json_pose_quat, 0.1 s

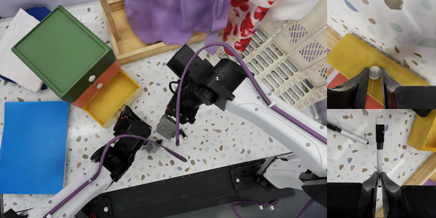R 274 -64 137, -7 45 -89, 66 69 30, 8. L 293 93 42, 64 -19 -74, -47 67 -58, 21. Camera 147 -4 758, 18 -3 -98, -21 -98 0
{"right": {"position": [0.274, -0.064, 0.137], "rotation": [0.113, -0.337, -0.912, -0.205], "gripper": 0.008}, "left": {"position": [0.293, 0.093, 0.042], "rotation": [0.280, -0.343, 0.868, -0.223], "gripper": 0.021}}

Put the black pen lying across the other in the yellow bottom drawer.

{"right": {"position": [0.269, -0.064, 0.142], "rotation": [0.117, -0.332, -0.912, -0.208], "gripper": 0.000}, "left": {"position": [0.273, 0.084, 0.043], "rotation": [0.273, -0.345, 0.869, -0.226], "gripper": 0.001}}
